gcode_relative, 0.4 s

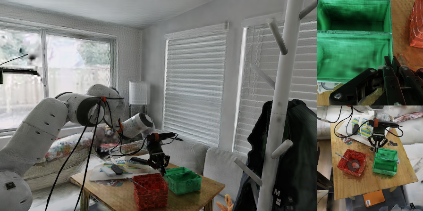R 627 -1 50, -15 -75 -65, -98 20 -1, 7. Camera -9 -703 519, 63 76 -14, 77 -63 4

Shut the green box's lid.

G91 G1 X5.0 Y-1.8 Z20.8 A22.9 B-4.2 C-4.1 S0.0
